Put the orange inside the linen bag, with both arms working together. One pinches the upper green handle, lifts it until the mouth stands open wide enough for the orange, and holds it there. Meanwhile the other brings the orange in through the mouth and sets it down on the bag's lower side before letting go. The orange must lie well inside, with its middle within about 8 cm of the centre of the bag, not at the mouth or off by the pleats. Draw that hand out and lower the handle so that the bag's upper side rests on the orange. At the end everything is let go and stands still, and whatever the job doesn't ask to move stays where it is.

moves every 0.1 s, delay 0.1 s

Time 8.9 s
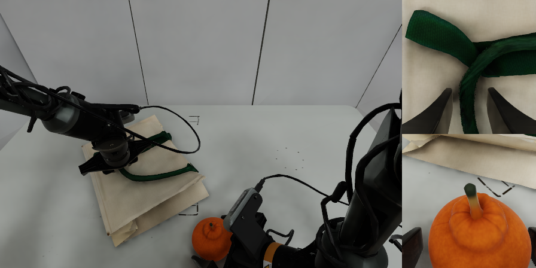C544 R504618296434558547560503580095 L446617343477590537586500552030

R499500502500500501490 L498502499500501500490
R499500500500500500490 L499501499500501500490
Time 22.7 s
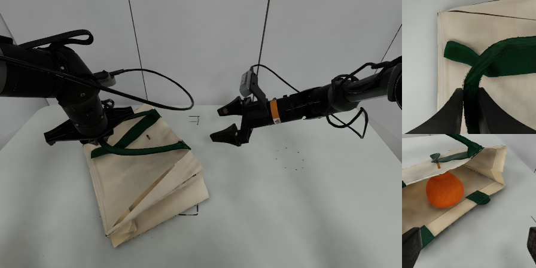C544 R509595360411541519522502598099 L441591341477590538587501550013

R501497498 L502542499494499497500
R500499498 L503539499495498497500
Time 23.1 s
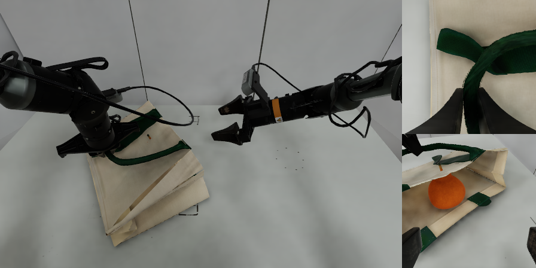C544 R509594360411541519521502598099 L442602341479592534587502549013

L499516497497498498500
L498511496498498499524
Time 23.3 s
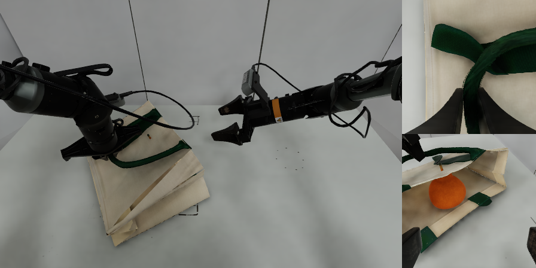C544 R509594360410541519521502598099 L443604341480592533587502549013

L498510496498498499524
L498510495498498499514
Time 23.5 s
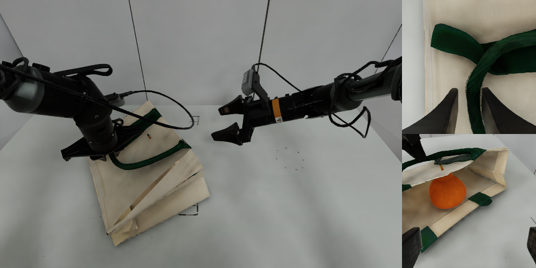C544 R509594360410541519521502598099 L443604342480592533587501549028

L498510495498498499500
L498509495
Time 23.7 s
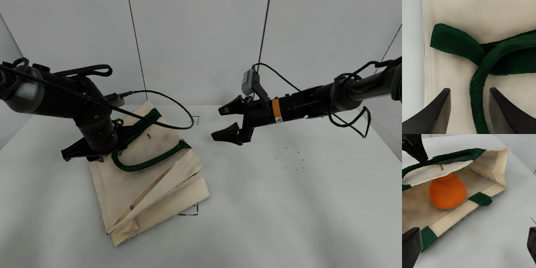C544 R509594360410541519521502598099 L443605341480592533587501550036

L499506497
L502494495
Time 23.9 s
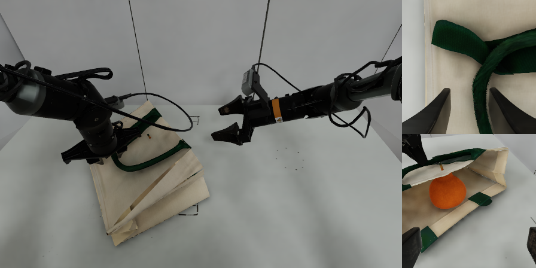C544 R509594360410541519521502598099 L442606341480593532587501550036

L504482492
L506469488
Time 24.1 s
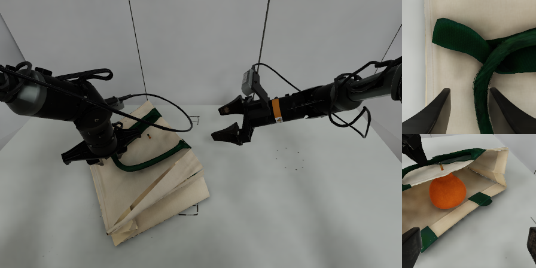C544 R509594360410541519521502598099 L442606340480593532586501551036

L508460486
L508463488
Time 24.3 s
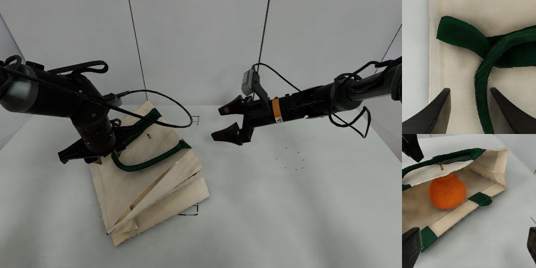C544 R509594360410541519521502598099 L443602338480593531585501552036

L508466491
L507470493
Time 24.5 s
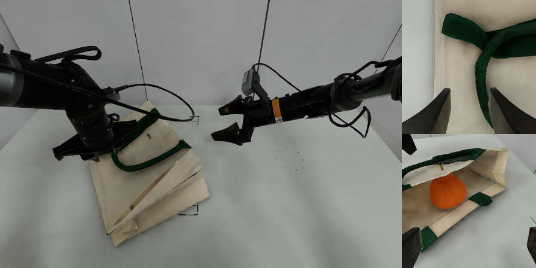C544 R509594360410541519521502598099 L444597336480593531585501552036

L507473494
L506476495
